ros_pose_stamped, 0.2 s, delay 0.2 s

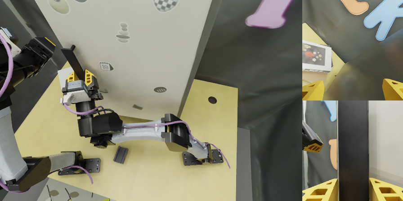R 195 159 485, 90 11 43, 12 -99 1, 30. L 278 282 508, 92 -11 -38, 17 -76 62, 63. Camera -153 -39 889, 50 -3 -86, -7 -100 0
right_pose: {position: {x: 0.1948, y: 0.1592, z: 0.4848}, orientation: {x: -0.532, y: -0.034, z: -0.844, w: 0.048}}
right_gripper: {position: 0.0295}
left_pose: {position: {x: 0.2784, y: 0.2818, z: 0.5082}, orientation: {x: 0.791, y: 0.255, z: 0.506, w: 0.231}}
left_gripper: {position: 0.0626}

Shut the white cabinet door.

right_pose: {position: {x: 0.2162, y: 0.1572, z: 0.4829}, orientation: {x: -0.537, y: -0.023, z: -0.843, w: 0.015}}
right_gripper: {position: 0.0000}
left_pose: {position: {x: 0.2784, y: 0.2818, z: 0.5082}, orientation: {x: 0.790, y: 0.255, z: 0.507, w: 0.231}}
left_gripper: {position: 0.0632}
